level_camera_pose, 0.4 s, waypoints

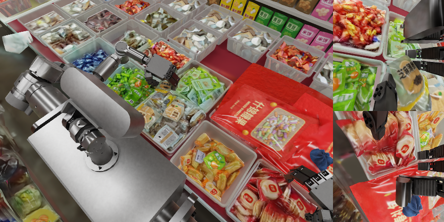R 489 759 127, -1 100 -2, -8 -2 -100, 102, tips -59 -38 150, -92 -154 147, -69 -175 144, -6 -90 65. L -12 821 706, -6 99 11, 100 6 -4, 47, tips -56 83 128, -70 147 128, -38 151 126, -11 105 33. Camera 1009, 0 84 54, 100 0 0
R622690282499600498492498400102t500500500i500500500m500500500r500500500 L497705427494599511600506496047t500500500i500500500m500500500r500500500

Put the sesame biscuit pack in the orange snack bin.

R622690282500600499492499400105t500499500i500501500m500501500 L497698427495599513600506497038
